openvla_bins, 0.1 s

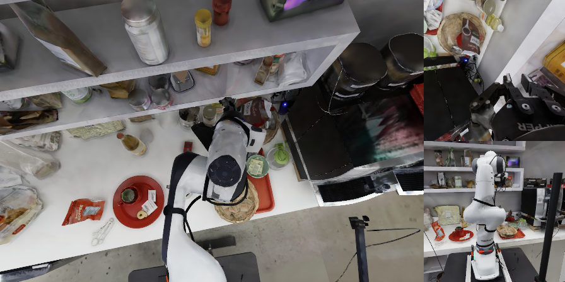R 79 -116 744, 16 -53 83, -54 -75 -38, 29. Camera 1209, 1 -25 -97

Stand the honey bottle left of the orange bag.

136 121 124 126 146 113 82
